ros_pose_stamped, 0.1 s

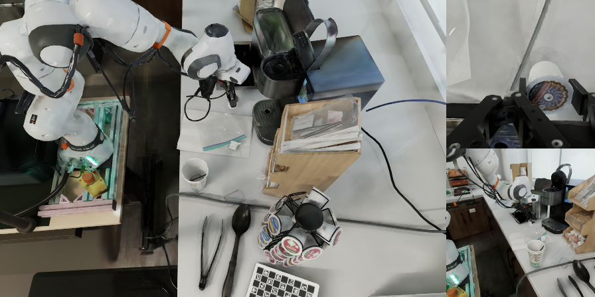R 570 111 65, 18 -3 -98, -8 100 -5, 50. Camera 473 -572 1002, 4 45 -89, 100 -8 0
pose: {position: {x: 0.5698, y: 0.1112, z: 0.0648}, orientation: {x: -0.044, y: 0.995, z: -0.020, w: 0.089}}
gripper: {position: 0.0496}

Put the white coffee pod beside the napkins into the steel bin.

pose: {position: {x: 0.5592, y: 0.1111, z: 0.1059}, orientation: {x: -0.050, y: 0.994, z: -0.020, w: 0.097}}
gripper: {position: 0.0098}
